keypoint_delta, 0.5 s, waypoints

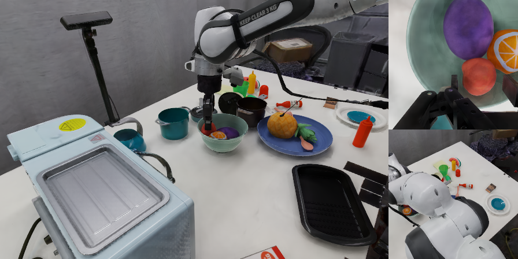R 38 420 693, 0 99 -14, -12 -14 -98, 60. Camera 512, -1 54 84, 100 3 0

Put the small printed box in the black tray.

R513460517498498497498501506
